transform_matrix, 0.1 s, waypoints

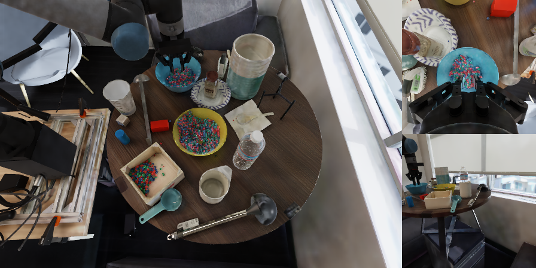R 573 228 85, -1 0 -100, -99 -13 1, 26. Camera 628 -313 607, 3 45 -89, 100 -6 0
matrix: 0.134 -0.991 -0.006 0.573 -0.991 -0.134 0.002 0.228 -0.003 0.006 -1.000 0.085; gripper: 0.026

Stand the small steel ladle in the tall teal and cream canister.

matrix: 0.134 -0.991 0.003 0.565 -0.991 -0.134 0.004 0.160 -0.003 -0.003 -1.000 0.117; gripper: 0.030
